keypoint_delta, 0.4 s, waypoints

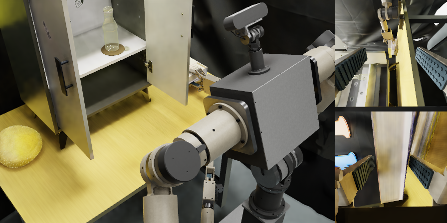R 112 1155 1613, -66 17 73, 12 98 -13, 58. L 159 1165 1044, 11 0 99, 0 100 0, 75. Base. Camera 1248, 0 65 76, 100 0 0

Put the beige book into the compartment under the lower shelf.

R486502514503504501502495502 L501501500498502501497493500 B500500500
